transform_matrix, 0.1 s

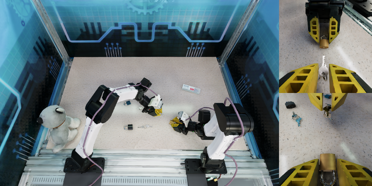R 237 -171 12, 38 82 -43, 90 -43 -1, 24. L 278 -86 56, -39 -75 -54, -90 44 2, 14. Camera -166 19 938, 55 1 -83, 1 -100 -1
right matrix: 0.190 0.904 0.383 0.237 0.388 -0.427 0.817 -0.171 0.902 -0.007 -0.432 0.012; gripper: 0.024
left matrix: -0.221 -0.895 -0.387 0.278 -0.488 0.445 -0.751 -0.086 0.844 0.023 -0.536 0.056; gripper: 0.014

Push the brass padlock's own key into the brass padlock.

right gripper: 0.014
left matrix: -0.222 -0.895 -0.386 0.278 -0.490 0.444 -0.750 -0.086 0.843 0.023 -0.537 0.056; gripper: 0.008
